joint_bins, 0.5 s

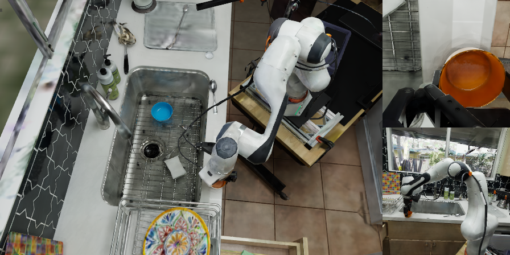R joints -17 18 28 -110 -11 127 -29, 614 87 265, 1 0 -100, -68 73 -1, 74. Camera 951 300 1492, -31 -34 -89, -75 66 0

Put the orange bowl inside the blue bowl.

128 122 128 135 132 115 126 100
